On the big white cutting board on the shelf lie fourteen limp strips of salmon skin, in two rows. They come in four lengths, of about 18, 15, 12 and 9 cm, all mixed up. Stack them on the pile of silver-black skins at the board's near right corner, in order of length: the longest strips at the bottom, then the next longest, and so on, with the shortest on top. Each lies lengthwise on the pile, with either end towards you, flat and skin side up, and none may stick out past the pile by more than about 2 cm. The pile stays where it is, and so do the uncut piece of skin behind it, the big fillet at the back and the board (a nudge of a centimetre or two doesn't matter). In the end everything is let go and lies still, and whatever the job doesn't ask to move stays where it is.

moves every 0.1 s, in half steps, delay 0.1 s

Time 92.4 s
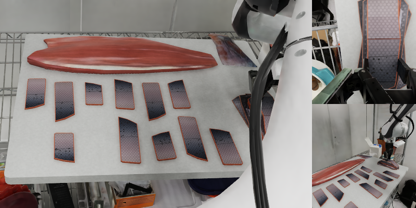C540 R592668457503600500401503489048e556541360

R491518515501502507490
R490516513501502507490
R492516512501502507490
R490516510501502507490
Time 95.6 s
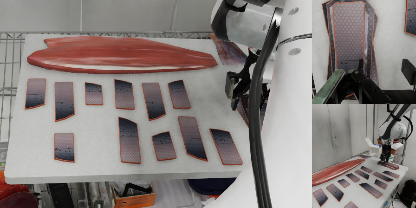C540 R576669452499600499401499487062e551537359

R427490426
R433488431
R428488427
R425490427503502497500
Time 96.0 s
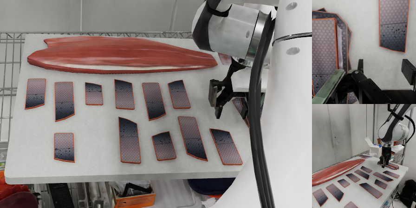C540 R566671445499600499401498486062e546532356

R432490432
R430492430
R434492432
R440492436
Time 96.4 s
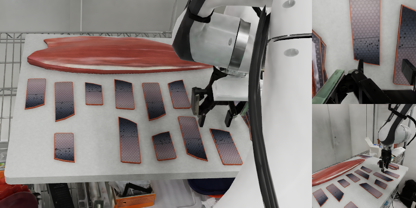C540 R555672438499600498401498485062e542528354

R455490449
R470498460
R482506468
R489512473
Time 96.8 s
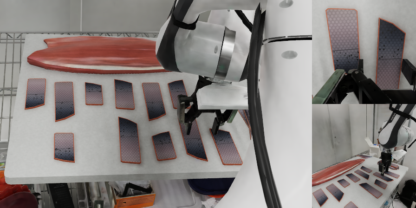C540 R548674432499600498401499485062e539526352

R489514478
R489514480
R490516485
R490516488
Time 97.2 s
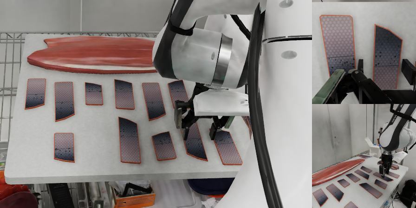C540 R547676430499600498401499485062e539526352

R490518488
R490516488
R491512489
R494506492
